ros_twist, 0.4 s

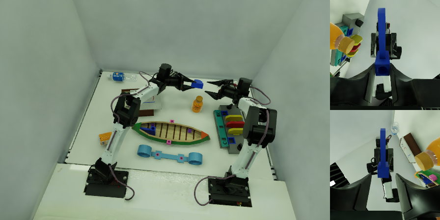R 494 -197 200, 57 78 -25, -50 9 -86, 51. L 503 -106 205, 27 -93 -24, 50 -9 86, 28. Camera -195 21 944, 56 2 -83, 7 -100 2

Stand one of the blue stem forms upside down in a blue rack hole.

right_twist: {linear: {x: 0.005, y: 0.023, z: 0.002}, angular: {x: 0.02, y: 0.01, z: 0.03}}
right_gripper: {position: 0.052}
left_twist: {linear: {x: 0.000, y: 0.000, z: 0.000}, angular: {x: 0.00, y: 0.00, z: 0.00}}
left_gripper: {position: 0.000}
